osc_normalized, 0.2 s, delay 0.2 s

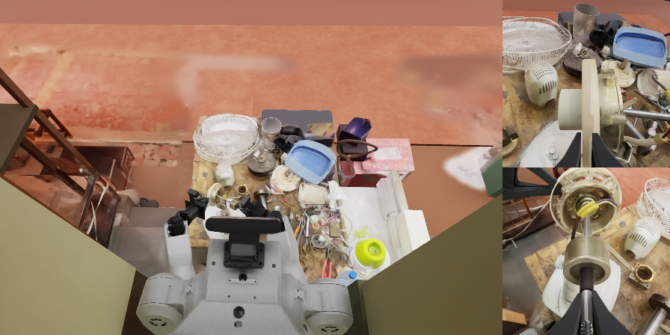R 430 40 368, 47 69 -55, 84 -55 3, 8. L 479 205 358, 77 -47 -43, -42 -88 20, 8. Camera -106 -38 1623, 51 3 -86, 2 -100 -2

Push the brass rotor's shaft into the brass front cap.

[0.033, -0.007, -0.010, 0.004, 0.006, 0.037, 1.00, 0.004, 0.005, 0.007, 0.003, -0.006, 0.004, 0.99]
